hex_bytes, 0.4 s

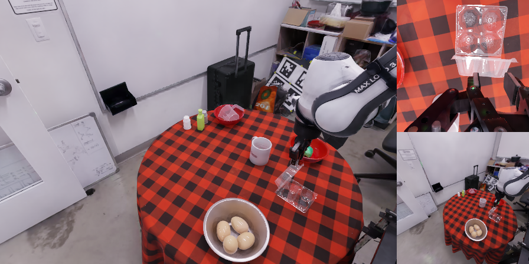R 304 531 495, 0 100 0, -71 0 -70, 35. Camera 719, -3 63 78, 100 4 0

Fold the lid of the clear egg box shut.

6AB7C79DD7FD80881D98B
